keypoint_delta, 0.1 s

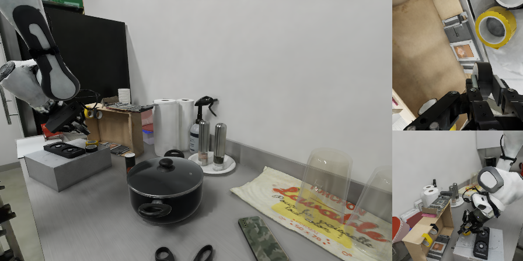R -494 267 817, 19 72 66, -66 59 -46, 18. Camera 441, 1 30 95, 100 -3 0

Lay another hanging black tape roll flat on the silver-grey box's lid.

R493505488473516491511498497
